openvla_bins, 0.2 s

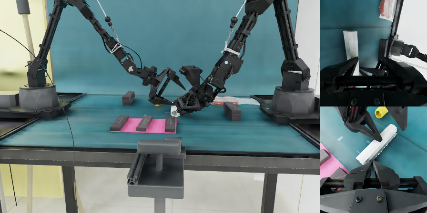R 83 22 979, -46 48 75, 79 -15 59, 0. L 72 -41 1033, 86 48 18, 51 -84 -16, 66. Camera 265, 0 -97 -23

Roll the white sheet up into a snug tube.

128 128 128 128 128 128 0 128 128 128 128 128 128 253
